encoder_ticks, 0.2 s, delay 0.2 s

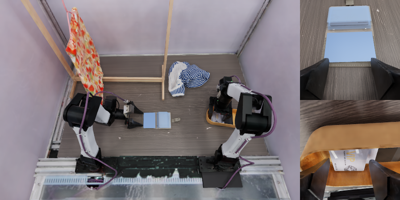R joints -8 101 58 -48 2 5, 250 -339 25, -2 -3 -100, -22 -98 3, 66. L joints -13 109 27 42 73 40, 249 86 29, 0 -98 -19, -100 0 0, 71. Camera -169 20 968, 50 1 -87, -1 -100 -2
1960,3199,2710,1504,2070,2106,66,1897,3293,2357,2520,2877,2504,71

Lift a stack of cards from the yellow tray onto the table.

1959,3213,2702,1535,2065,2105,66,1897,3293,2357,2520,2877,2504,70
